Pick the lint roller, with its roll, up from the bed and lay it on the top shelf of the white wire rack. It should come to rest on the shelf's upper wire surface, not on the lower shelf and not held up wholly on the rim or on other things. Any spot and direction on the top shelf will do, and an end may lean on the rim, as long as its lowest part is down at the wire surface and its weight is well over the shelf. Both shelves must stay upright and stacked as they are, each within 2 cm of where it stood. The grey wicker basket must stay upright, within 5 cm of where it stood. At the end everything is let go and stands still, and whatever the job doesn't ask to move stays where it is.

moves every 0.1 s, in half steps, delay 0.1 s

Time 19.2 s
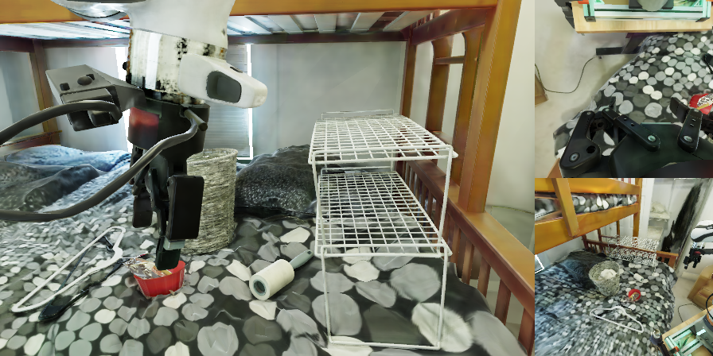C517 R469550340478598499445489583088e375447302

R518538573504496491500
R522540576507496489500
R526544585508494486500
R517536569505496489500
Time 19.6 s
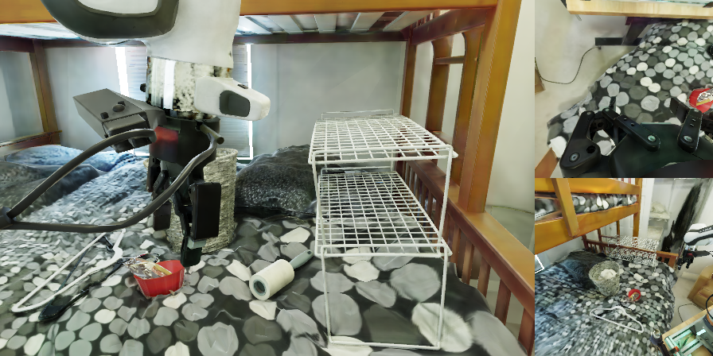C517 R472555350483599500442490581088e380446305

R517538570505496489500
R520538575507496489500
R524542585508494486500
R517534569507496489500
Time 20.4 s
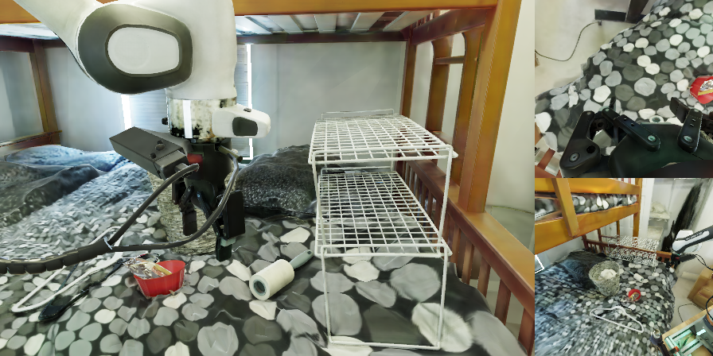C517 R478566370496600503434495575088e389445313

R518536573505494489500
R523536578507494487500
R531538589508492486500
R525530572507496489500
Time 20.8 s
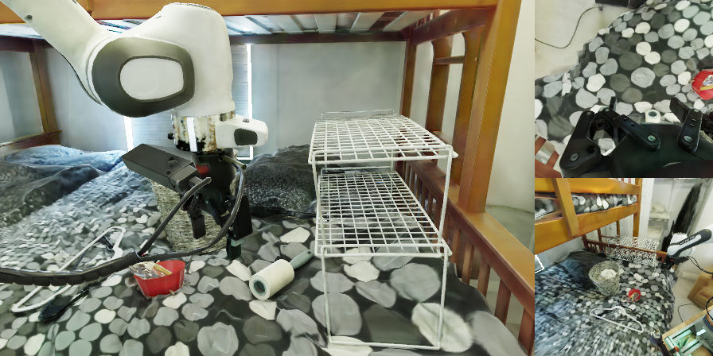C517 R481572381503600506430498571088e394446319

R526532577505496489500
R530534582505494487500
R534536591508492486500
R528530575505494489500
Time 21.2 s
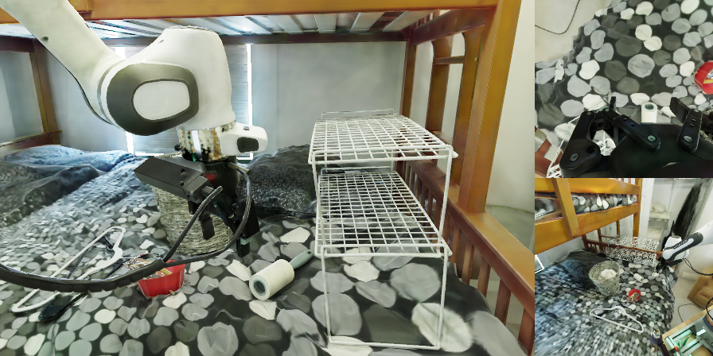C517 R483577392509599509427501568088e399448326

R528534575505494489500
R531536578505494487500
R535540588504492485500
R529532572503494488500
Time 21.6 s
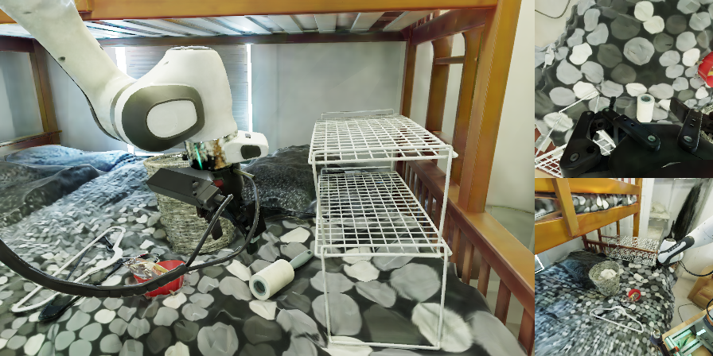C517 R486582402514598513424503565088e405450332

R530536574503494488500
R535538579504494486500
R540542587504492485500
R531536572503494488500
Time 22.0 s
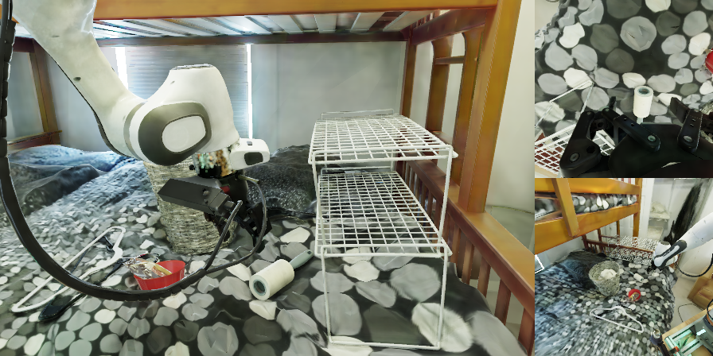C517 R489587412519597515422506562088e410454340

R532540574503494488500
R536542575503494488500
R541546583504494486500
R536538567503496488500
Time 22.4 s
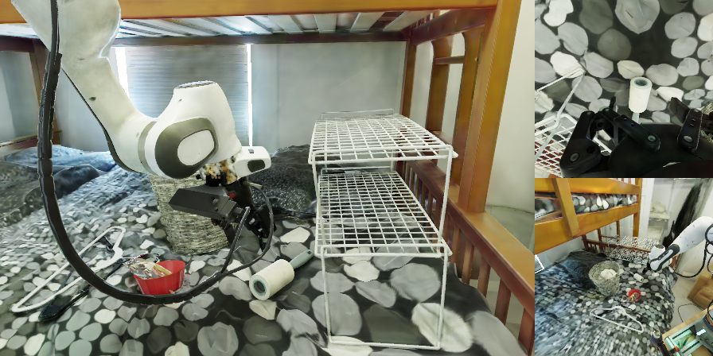C517 R492592422523596518420509559088e415459347

R537544565503496488500
R538542561503496490500
R538542559503496490500
R535538555503496490500
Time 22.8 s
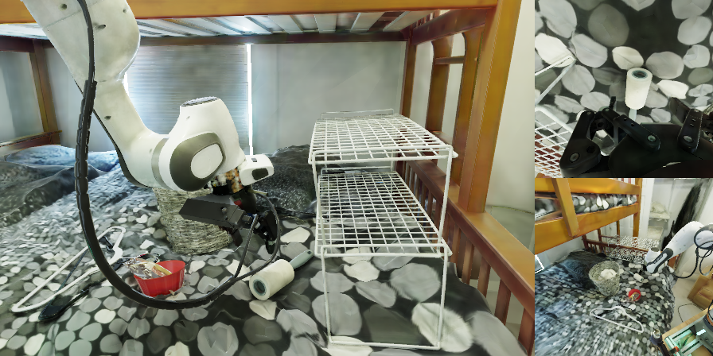C517 R494598430526595519419511557088e418464354

R532530545502498492500
R528526534500498494500
R526522527
R523518522
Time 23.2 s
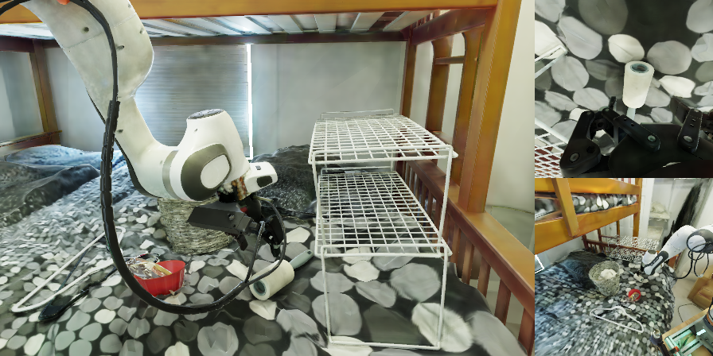C517 R497604436527594520418512556088e421470359

R522518518
R518516517
R518516517502500494500
R518516517
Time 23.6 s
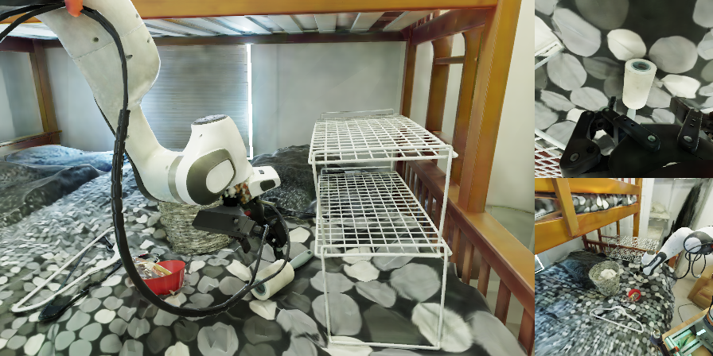C517 R498606438528594520418512555088e423473362

R517512515
R513508512
R512502509
R513498507
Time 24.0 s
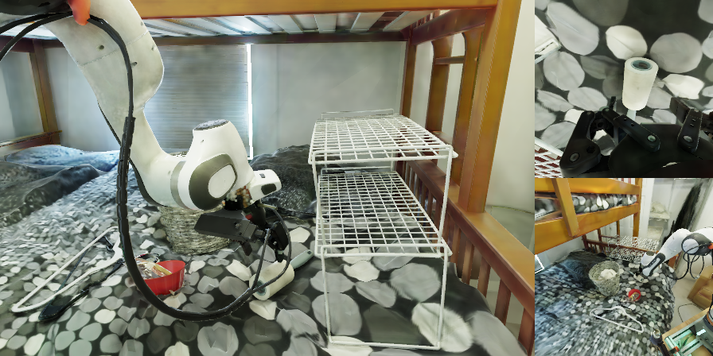C517 R499608439528594521418513555088e424474363

R511496507
R511496505
R509498504
R505500503
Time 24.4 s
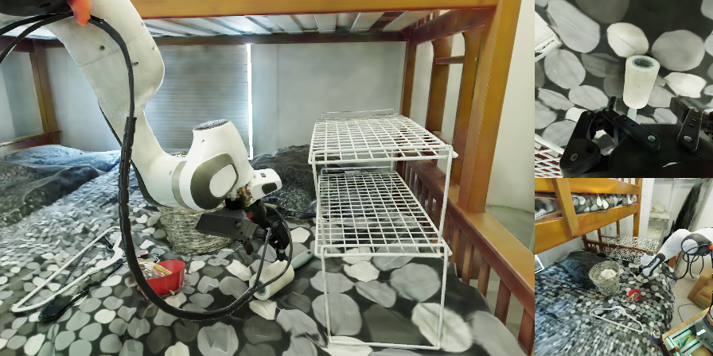C517 R500608440529593521418513555088e424475363

hold
hold
hold
hold
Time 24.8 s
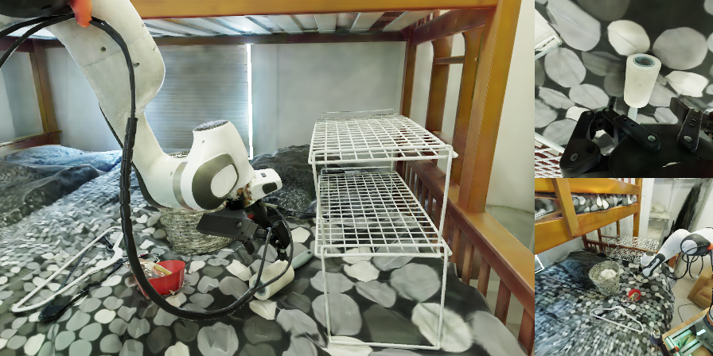C517 R501608440530593521418514555088e424475364

hold
R504522507498504501500
R509546515495506503500
R512566518493508504500
R516578519492508506500
R518574517495506505500
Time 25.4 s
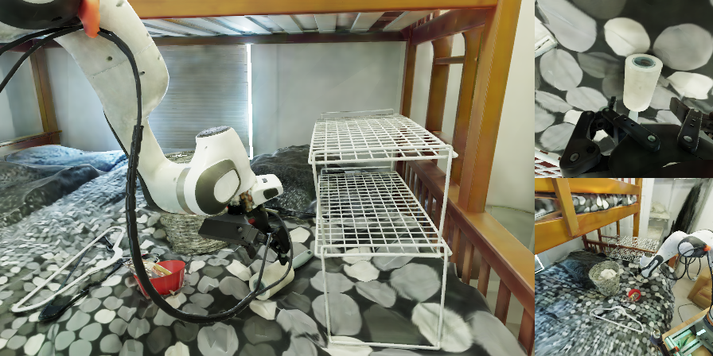C517 R501613442530593519419514557088e425479367

R521566514495504505500
R520554511497504503500
R518544509
R513530505
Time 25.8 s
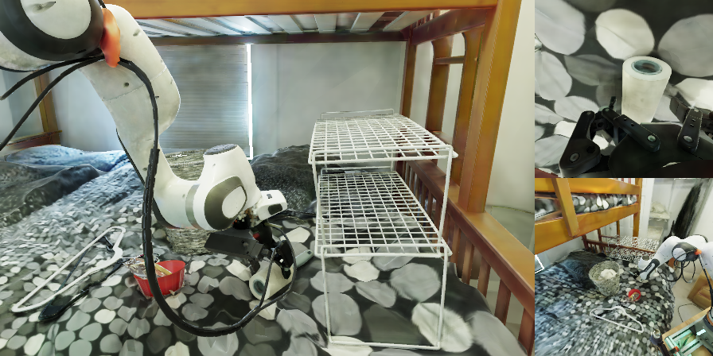C517 R503622443530594517420515558088e427486371

R509522504
R508512502
R504508501
R502504499499504504460
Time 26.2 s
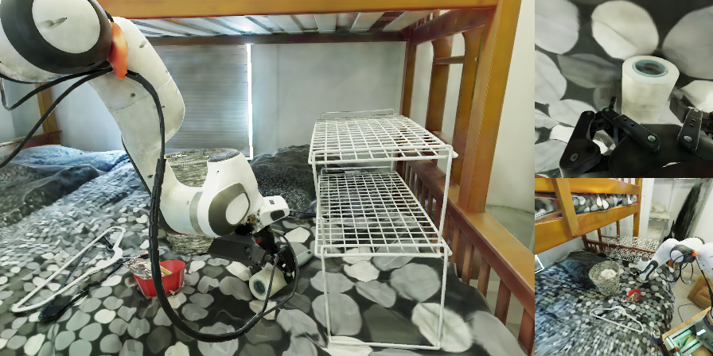C517 R505626445530594517420515558088e429490372

R503502497499504504460
R501502496499502504460
R501502496499502504460
R499502496498502506460
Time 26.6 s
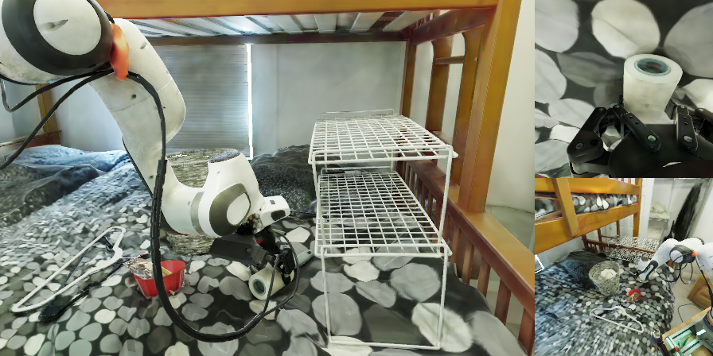C517 R505626445530594517420515558063e429491373

R497504495499502504460
R497504497499500504460
R496504499499498502460
R496502499
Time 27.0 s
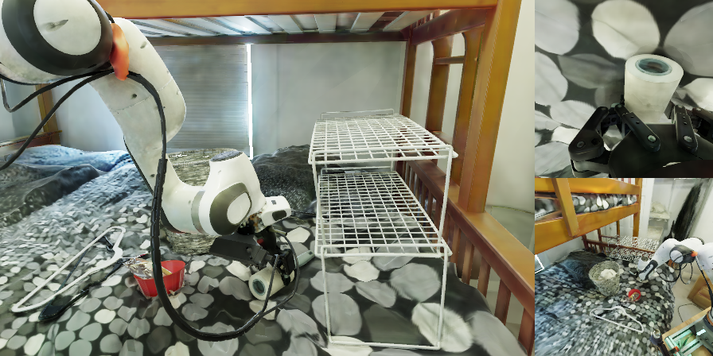C517 R506626444530594516421515559060e429491373

R496502499
R496502499
R496502499
R488476499
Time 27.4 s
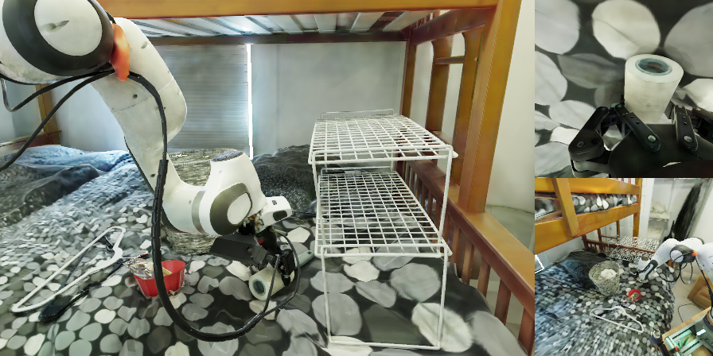C517 R506626444529594516420514559060e429490372

R480450499
R459410500
R440370499
R422342496
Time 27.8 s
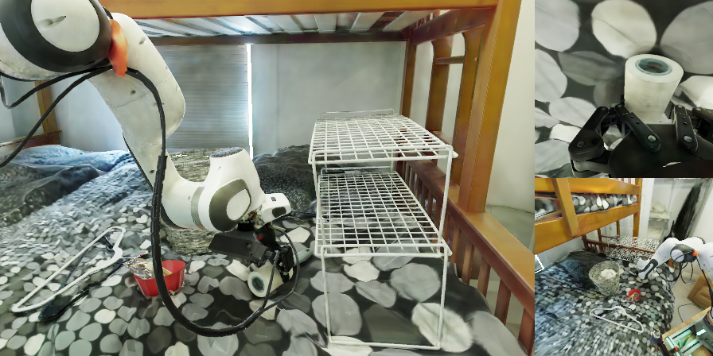C517 R504623446528594516420514558060e428488371

R433368489
R429366480
R428366473502512501490
R425354472502518499490
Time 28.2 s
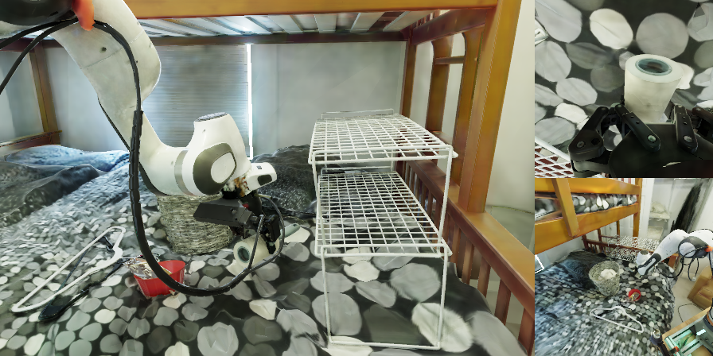C517 R496606448527595517419513557060e420475367

R420340473505524497490
R436374475505520497490
R437374473507522498490
R442372470507528498490
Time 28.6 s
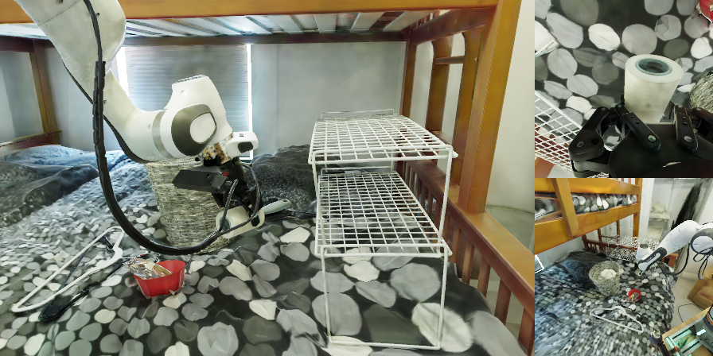C517 R487588449528595516423512563060e410464360

R442356470507534496490
R441338474509538496490
R441330474512542495490
R454326472514544495490
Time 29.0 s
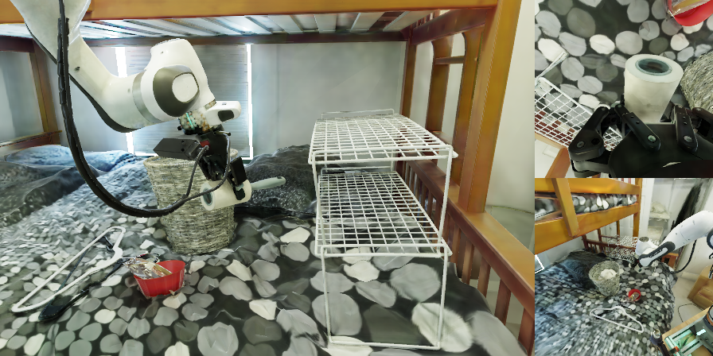C517 R479570448530594514433511574060e403456350

R469328469516546496490
R499334465516546496490
R527336466516548496490
R569354466514548493490
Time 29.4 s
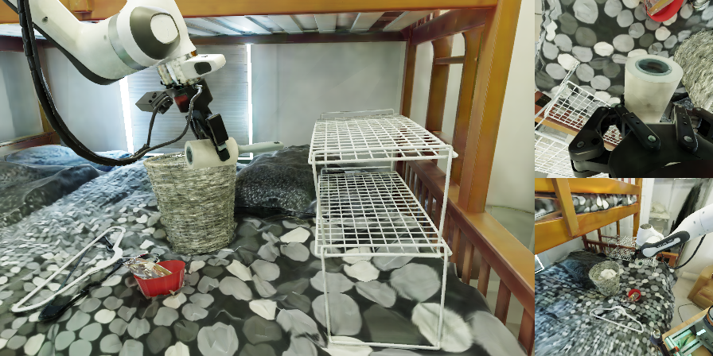C517 R474546445533594513449506586060e398450338

R599370470514550493490
R612404473512546493490
R615430478510542494490
R611450485510538494490
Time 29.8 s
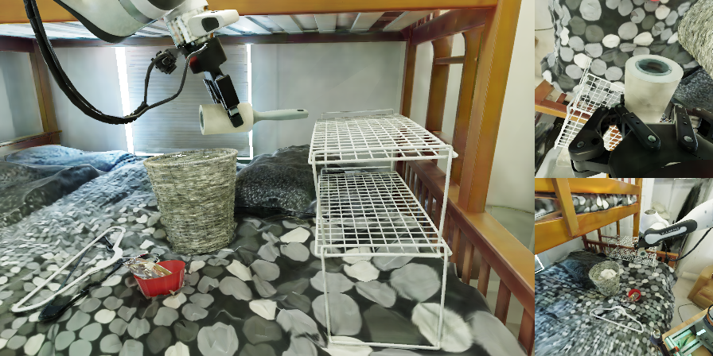C517 R486528440536593511468501595060e398449334

R582470496507528496490
R582478501507528496490
R587480500509528496490
R600476497509532496490
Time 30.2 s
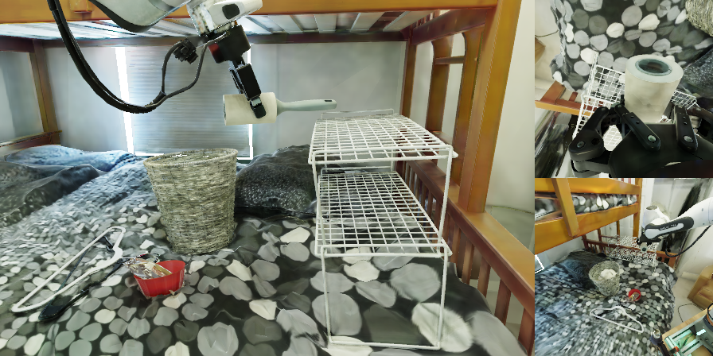C517 R496524437538592509479500598060e400450336

R585478497509526496490
R590480496507526496490
R592482497507526496490
R602482495509528496490
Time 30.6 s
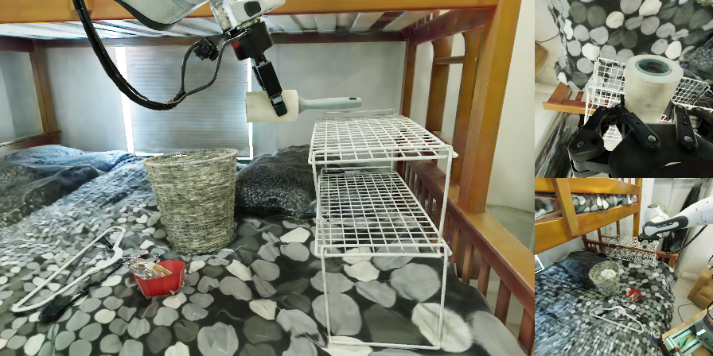C517 R509523435539592507490496599060e404452341

R585482497507524496490
R592484497507522496490
R594486497505522495490
R605486494507524496490
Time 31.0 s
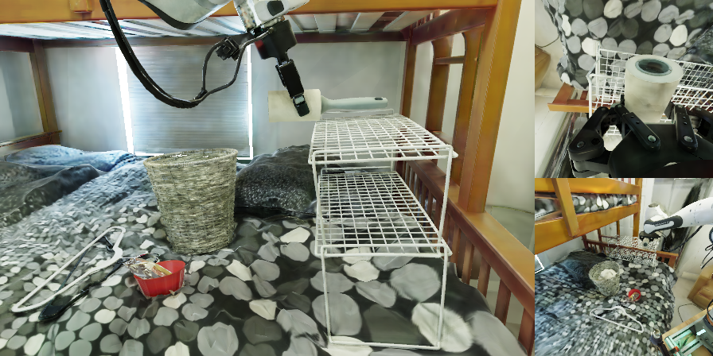C517 R520523434539592506499494600060e408456346

R588486496505520495490
R590488496503518495490
R585490499503514495490
R583490499503514495490
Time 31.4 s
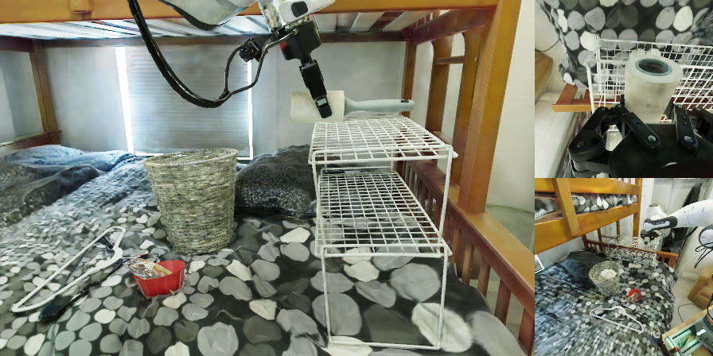C517 R530523432539592505507492599060e413459350

R577488497503512495490
R566488499502510494490
R556488500502508494490
R547488502502506494490
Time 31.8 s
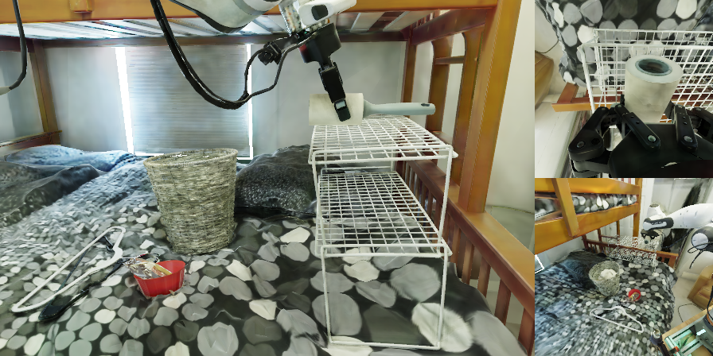C517 R539524431539592504512491599060e418464354

R541490502502504494490
R537490501502504494490
R535490501500504494490
R533490500500504494490
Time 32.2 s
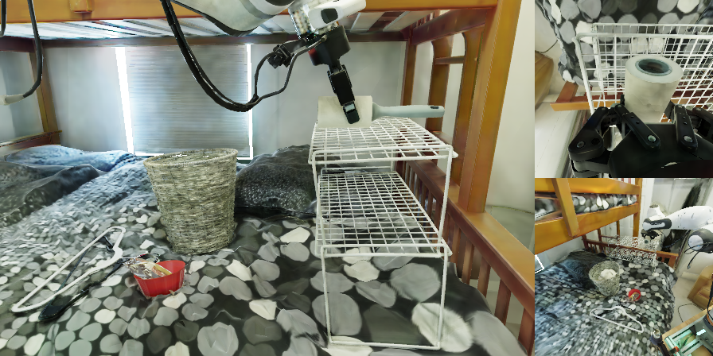C517 R544526430539592504513490599060e421467356

R533488500502502494490
R529486501502502494490
R523484500502502494490
R518482503502502494490
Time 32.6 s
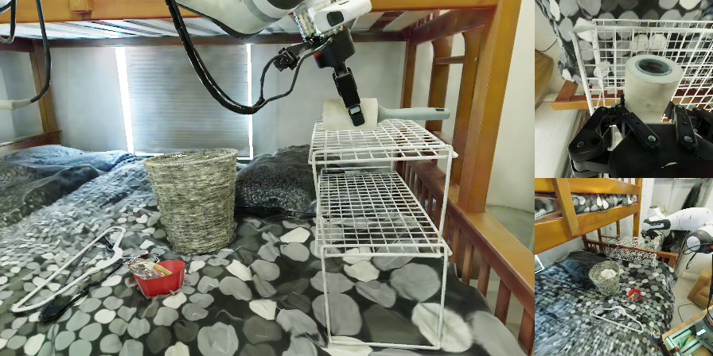C517 R546527430539592503513491599060e422468357

R515482504502502494490
R514482504502504494490
R514482504502504494490
R512484501
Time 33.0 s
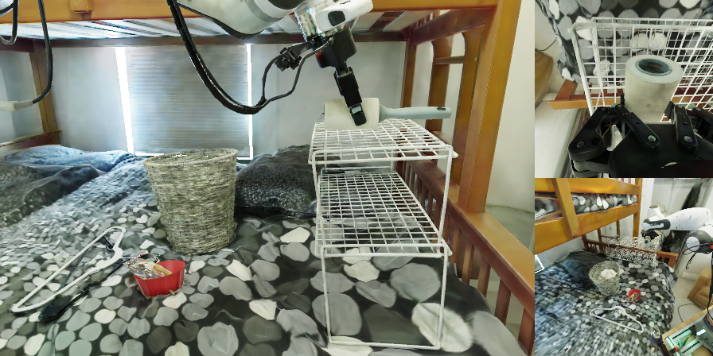C517 R547526430540592503513491599060e423469357

R511488499
R507494498
hold
hold
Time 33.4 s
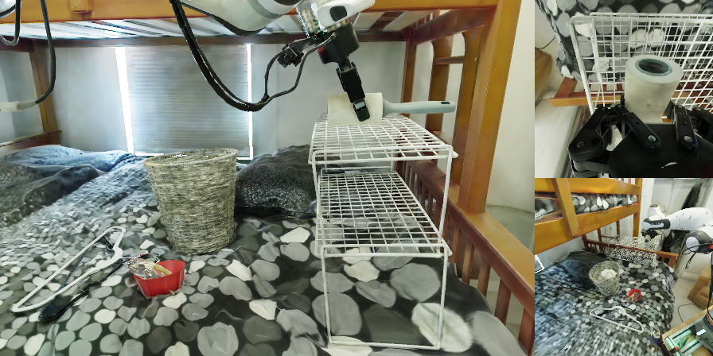C517 R548524430541591504514490599060e423469357

hold
hold
hold
hold
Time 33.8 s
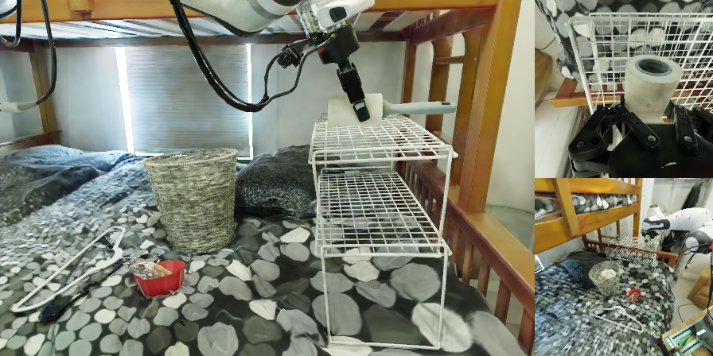C517 R548524430541591503515490598060e423469357

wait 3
R503514497
R506528493499500498490
R508540494
R508548492500500494490
